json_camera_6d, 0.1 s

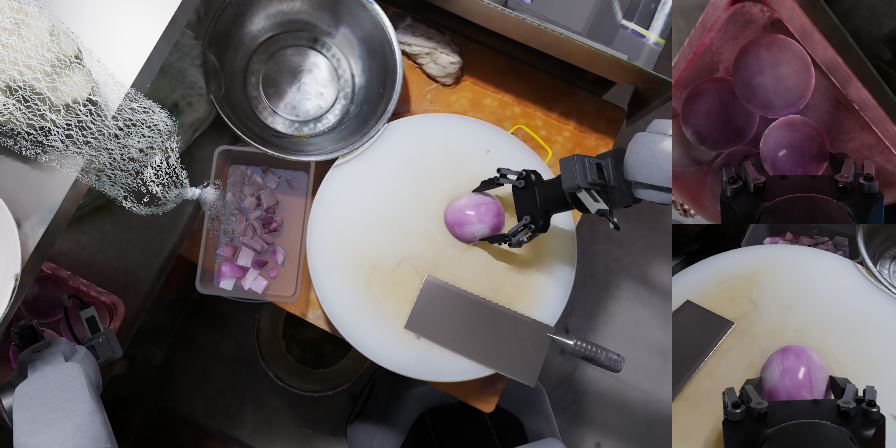R 219 -12 937, -60 19 78, -11 -98 16, 73. L -475 204 947, -51 7 85, 34 93 12, 73. Camera 1012, 0 -16 -99
{"right": {"position": [0.219, -0.012, 0.937], "rotation": [-0.795, -0.009, -0.607, -0.109, -0.982, 0.157], "gripper": 0.073}, "left": {"position": [-0.475, 0.204, 0.947], "rotation": [0.787, -0.355, 0.504, 0.341, 0.932, 0.124], "gripper": 0.073}}

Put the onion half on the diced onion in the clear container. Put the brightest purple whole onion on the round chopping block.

{"right": {"position": [0.219, -0.015, 0.920], "rotation": [-0.792, -0.008, -0.611, -0.110, -0.981, 0.157], "gripper": 0.033}, "left": {"position": [-0.458, 0.203, 0.917], "rotation": [0.786, -0.355, 0.506, 0.340, 0.932, 0.126], "gripper": 0.033}}
